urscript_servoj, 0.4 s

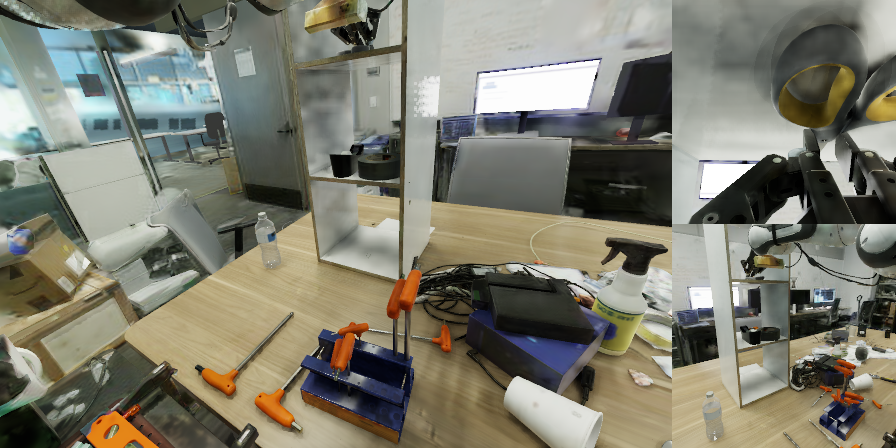R joints -4 36 14 -53 -14 137 8, 894 62 635, 74 2 -67, -3 100 -1, 21. Camera 126 -340 534, 73 53 -43, 55 -83 -9
servoj([-0.0630, 0.6329, 0.2401, -0.9191, -0.2529, 2.3919, 0.1363])
rq_move(195)

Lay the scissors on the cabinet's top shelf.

servoj([-0.0641, 0.6237, 0.2401, -0.9349, -0.2505, 2.4075, 0.1459])
rq_move(255)
